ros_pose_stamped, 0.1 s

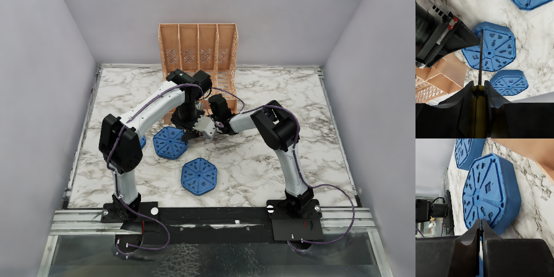R 299 110 44, -6 95 -31, 48 -25 -84, 0. L 277 114 170, -3 -5 -100, -87 49 0, 17. Camera -217 57 967, 48 -4 -88, -3 -100 3
right_pose: {position: {x: 0.2993, y: 0.1097, z: 0.0443}, orientation: {x: -0.780, y: -0.218, z: -0.119, w: 0.574}}
right_gripper: {position: 0.0000}
left_pose: {position: {x: 0.2767, y: 0.1137, z: 0.1698}, orientation: {x: 0.503, y: -0.864, z: 0.016, w: 0.024}}
left_gripper: {position: 0.0171}

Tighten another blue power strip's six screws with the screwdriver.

right_pose: {position: {x: 0.2992, y: 0.1071, z: 0.0357}, orientation: {x: -0.791, y: -0.214, z: -0.116, w: 0.562}}
left_pose: {position: {x: 0.2707, y: 0.1203, z: 0.1842}, orientation: {x: 0.399, y: -0.916, z: 0.031, w: 0.013}}
left_gripper: {position: 0.0004}
